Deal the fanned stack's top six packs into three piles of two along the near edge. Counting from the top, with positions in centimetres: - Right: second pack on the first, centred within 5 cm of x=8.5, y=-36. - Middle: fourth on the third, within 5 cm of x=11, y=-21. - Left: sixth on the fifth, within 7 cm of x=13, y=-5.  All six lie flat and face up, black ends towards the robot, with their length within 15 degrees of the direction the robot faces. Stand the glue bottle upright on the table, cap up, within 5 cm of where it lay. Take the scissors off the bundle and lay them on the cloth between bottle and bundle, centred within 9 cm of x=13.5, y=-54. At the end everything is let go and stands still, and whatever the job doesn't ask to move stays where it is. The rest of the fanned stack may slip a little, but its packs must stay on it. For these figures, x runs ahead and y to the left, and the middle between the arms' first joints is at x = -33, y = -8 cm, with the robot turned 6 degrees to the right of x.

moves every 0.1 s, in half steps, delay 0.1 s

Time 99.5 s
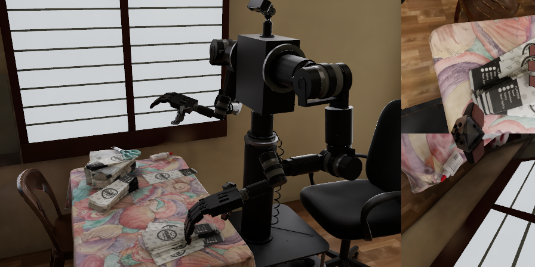C520 R456677810413538469467500594117e556669849 L515721596458556571552451569117e635667628

L495500507
L495500507
L494498504
L494498504
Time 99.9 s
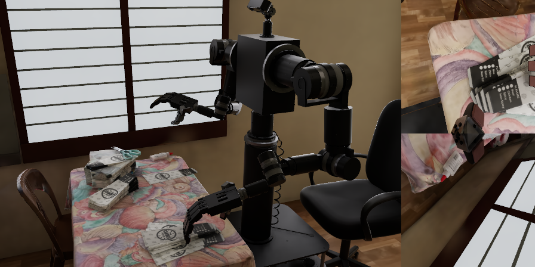C520 R456677810413538469467500594117e556669849 L514721597458556571552451569117e634667629

L496500505
L497500503
L497500503
L497500503
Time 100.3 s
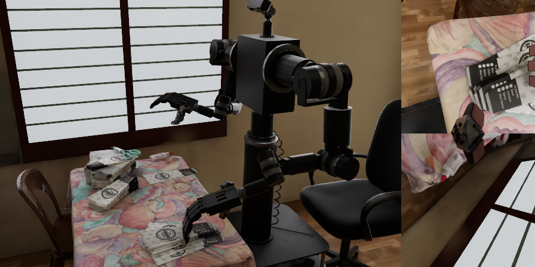C520 R456677810413538469467500594117e556669849 L513721598458556571552451569117e633667630

L497500503
L496500505
L496500505
L497500503
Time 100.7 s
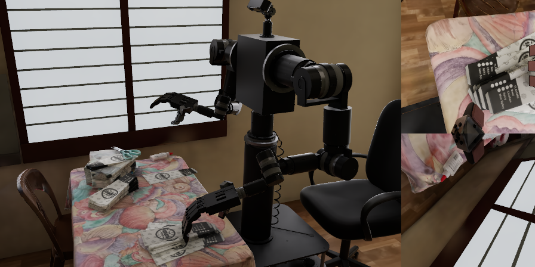C520 R456677810413538469467500594117e556669849 L512721599458556571552451569117e633667631

L497500503
L497500503
L497498503
hold
